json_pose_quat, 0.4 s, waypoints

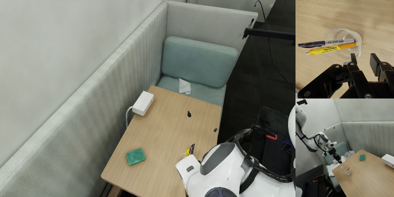R 353 221 118, 14 -41 -90, -28 86 -43, 29. Camera 410 490 796, 33 -57 -75, -83 -55 5
{"arm": {"position": [0.353, 0.221, 0.118], "rotation": [0.036, -0.155, 0.963, -0.218], "gripper": 0.029}}

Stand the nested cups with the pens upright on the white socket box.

{"arm": {"position": [0.364, 0.198, 0.059], "rotation": [0.037, -0.159, 0.963, -0.217]}}
